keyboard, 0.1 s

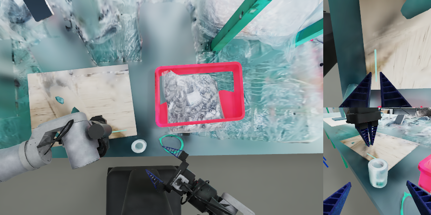R 55 770 -130, -79 25 57, 59 1 81, 101. L -129 785 -35, 1 100 0, -13 0 99, 17. Camera 849, 10 99 8, 100 -10 0

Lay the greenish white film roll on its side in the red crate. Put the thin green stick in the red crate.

R> a1 f1 w1 L> f1 x1
